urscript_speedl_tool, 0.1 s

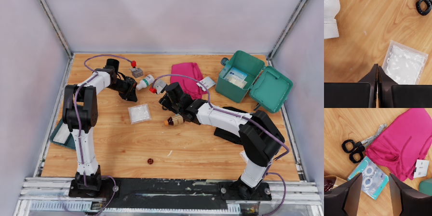R 51 860 539, -29 62 73, 59 -48 65, 41. L -140 937 595, 68 72 15, 52 -33 -79, 0. Camera 979, -1 87 50, 100 1 0

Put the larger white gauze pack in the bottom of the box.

speedl(in_tool([0.080, -0.117, 0.030, 0.22, 0.30, -0.63]), a=5) # right
rq_move(138) # right
speedl(in_tool([0.000, 0.001, -0.005, 0.00, 0.00, 0.00]), a=5) # left
rq_move(255) # left
